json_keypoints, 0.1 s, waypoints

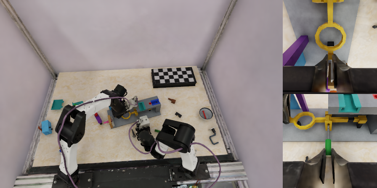R 285 -60 35, 94 22 -26, 23 -97 0, 13. L 350 67 45, 7 -27 -96, -97 -23 0, 12. Camera -131 -43 983, 56 -3 -83, -6 -100 0
{"right": {"points": [172.7, -86.8, 66.7, 281.5, -43.8, 35.3, 289.3, -76.0, 35.5]}, "left": {"points": [342.4, 99.5, 160.6, 334.8, 63.6, 45.2, 365.9, 71.0, 45.3]}}

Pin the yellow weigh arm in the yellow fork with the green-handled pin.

{"right": {"points": [181.0, -85.5, 67.0, 291.2, -48.7, 35.4, 295.8, -68.1, 35.4]}, "left": {"points": [343.1, 99.0, 160.8, 341.3, 64.1, 45.6, 360.8, 68.6, 45.6]}}
